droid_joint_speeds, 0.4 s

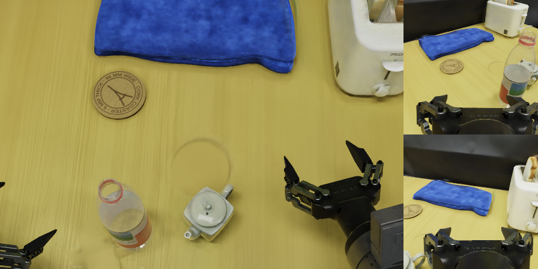R joints -75 59 9 133 33 -41 24, 440 -104 146, 83 27 -49, 31 -95 0, 90. L joints 104 -55 -67 -125 -23 30 50, 342 291 134, 64 -50 -58, -61 -79 2, 103. Camera 115 42 932, 40 2 -92, 5 -100 0

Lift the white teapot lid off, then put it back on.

[1.07, -0.31, -0.94, 0.03, 1.25, 0.00, 0.95, 0.36, -0.23, 0.44, 0.22, 0.26, -0.10, -0.15, 0.16, 0.00]
